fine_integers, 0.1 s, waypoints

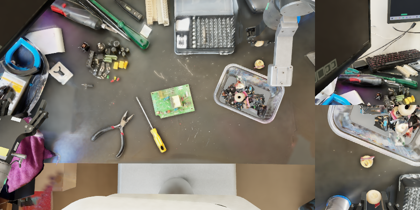R 427 -208 63, 1 0 -100, 3 100 0, 23. L 261 332 155, 93 -24 -27, -25 -97 -1, 70. Camera 152 -4 855, 15 6 -99, 1 -100 -6
42691,-20813,6279,491,31279,15,2263,26132,33158,15485,23714,-3178,18075,7040

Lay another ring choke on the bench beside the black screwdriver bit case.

42505,-20711,2558,140,31398,27,1758,26132,33158,15486,23714,-3178,18075,7040
